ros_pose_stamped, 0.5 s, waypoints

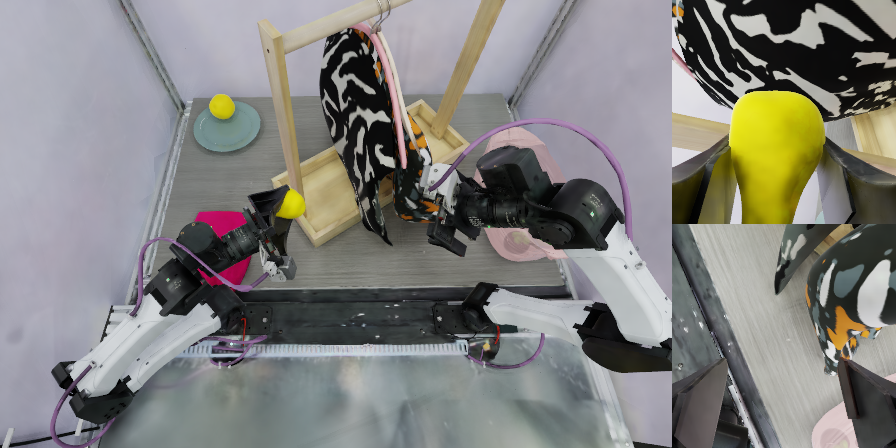R 123 -158 304, 37 60 -71, 92 -33 20, 79. L 165 130 303, 52 -85 2, -23 -16 -96, 49. Camera -193 33 902, 46 1 -89, 0 -100 -1
right_pose: {position: {x: 0.1234, y: -0.1583, z: 0.3036}, orientation: {x: -0.733, y: -0.564, z: -0.356, w: 0.135}}
right_gripper: {position: 0.0789}
left_pose: {position: {x: 0.1654, y: 0.1305, z: 0.3029}, orientation: {x: -0.282, y: 0.640, z: -0.708, w: 0.094}}
left_gripper: {position: 0.0492}

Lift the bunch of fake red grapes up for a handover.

right_pose: {position: {x: 0.1744, y: -0.2348, z: 0.2795}, orientation: {x: -0.853, y: -0.378, z: -0.356, w: 0.052}}
right_gripper: {position: 0.0857}
left_pose: {position: {x: 0.2560, y: 0.2115, z: 0.2780}, orientation: {x: -0.560, y: 0.443, z: -0.695, w: 0.082}}
left_gripper: {position: 0.0070}
